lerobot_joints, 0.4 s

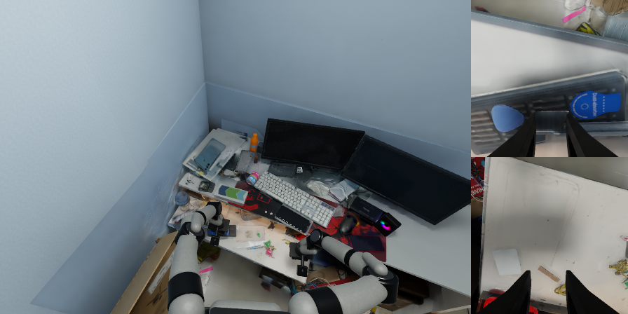R joints -62 63 -87 -96 -60 -39 -34, 326 -269 98, 0 -1 -100, 9 100 -1, 26. L joints -65 6 -102 -39 -54 -46 -17, 453 121 44, 0 1 -100, 13 99 1, 23. Camera -56 48 1259, 65 1 -76, 5 -100 3
{"right_j1.pos": -62.0, "right_j2.pos": 62.8, "right_j3.pos": -87.4, "right_j4.pos": -95.6, "right_j5.pos": -59.6, "right_j6.pos": -39.1, "right_j7.pos": -34.1, "right_grip.pos": 29, "left_j1.pos": -64.8, "left_j2.pos": 6.4, "left_j3.pos": -101.8, "left_j4.pos": -38.6, "left_j5.pos": -54.4, "left_j6.pos": -45.6, "left_j7.pos": -17.2, "left_grip.pos": 26}

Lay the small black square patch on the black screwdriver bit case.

{"right_j1.pos": -62.0, "right_j2.pos": 62.8, "right_j3.pos": -87.4, "right_j4.pos": -95.6, "right_j5.pos": -59.6, "right_j6.pos": -39.1, "right_j7.pos": -34.1, "right_grip.pos": 30, "left_j1.pos": -63.1, "left_j2.pos": 4.8, "left_j3.pos": -100.9, "left_j4.pos": -35.5, "left_j5.pos": -56.4, "left_j6.pos": -46.2, "left_j7.pos": -15.7, "left_grip.pos": 21}
